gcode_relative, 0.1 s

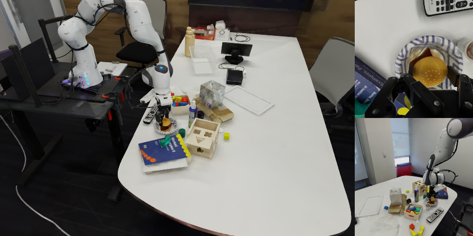R 505 -177 64, 0 0 -100, 31 95 0, 68. Camera 752 -1228 955, -12 77 -63, 99 16 0

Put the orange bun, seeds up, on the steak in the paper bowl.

G91 G1 X-0.1 Y0.0 Z-2.9 A0.0 B0.0 C0.0 S27.8
